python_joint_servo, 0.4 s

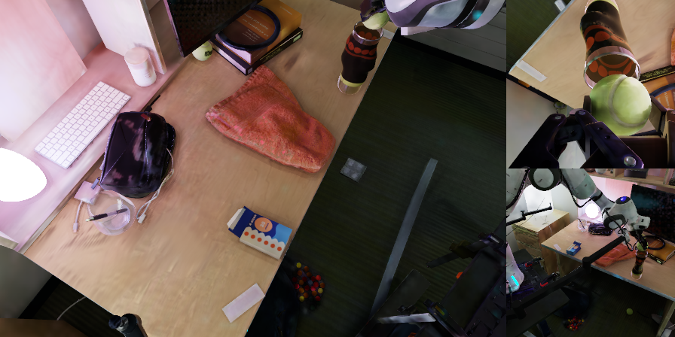R joints -16 40 -9 -100 19 168 -15, 703 -342 266, 43 -21 -88, 44 90 0, 63. Camera 413 351 804, 32 -32 -89, -69 -72 1
arm.servo_j([-0.285, 0.693, -0.165, -1.746, 0.327, 2.938, -0.262])
arm.gripper.move(0.063)

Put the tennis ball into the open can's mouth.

arm.servo_j([-0.300, 0.747, -0.144, -1.727, 0.336, 2.999, -0.271])
arm.gripper.move(0.026)
